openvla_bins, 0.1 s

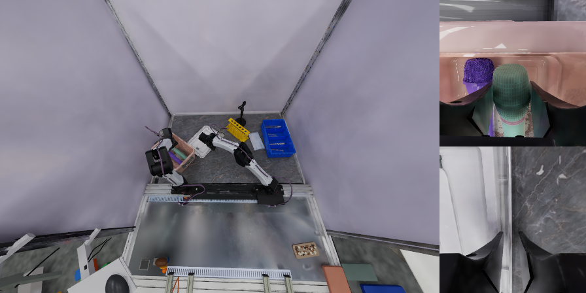R -54 -1 1071, 20 -4 98, 78 62 -13, 21. L -409 2 1041, -45 7 89, 63 -68 37, 45. Camera 955, -4 -49 -87

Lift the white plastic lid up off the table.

128 128 128 128 128 128 63 128 128 128 128 128 128 0
